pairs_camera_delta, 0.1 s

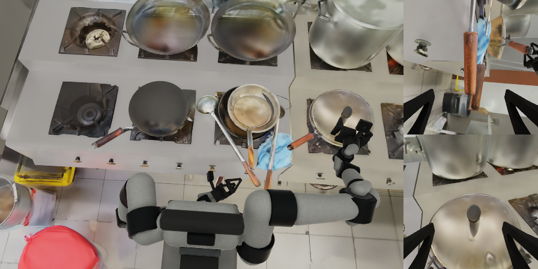R 607 -45 1133, 32 -74 59, 94 32 -11, 88. L 160 224 1295, 82 -43 36, 19 -39 -90, 90. Camera 1286, 0 -35 -94

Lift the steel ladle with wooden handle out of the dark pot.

R: position x=+0 y=+0 z=+0 rotation rx=+0.0 ry=-0.1 rz=+0.0 grip=+1 | L: position x=+10 y=+4 z=+3 rotation rx=+0.5 ry=+0.2 rz=-0.6 grip=+1
